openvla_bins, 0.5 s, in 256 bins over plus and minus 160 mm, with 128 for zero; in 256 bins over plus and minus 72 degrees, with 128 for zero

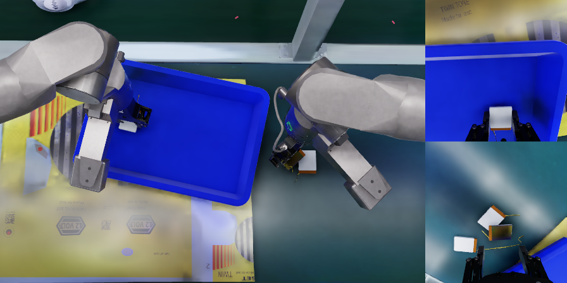R 133 9 817, 0 21 98, -76 64 -14, 53. L -146 -39 856, 0 21 98, -97 -22 4, 31. Camera 854, 0 -21 -98

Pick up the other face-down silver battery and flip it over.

128 134 155 128 128 128 193 128 123 107 128 128 128 166
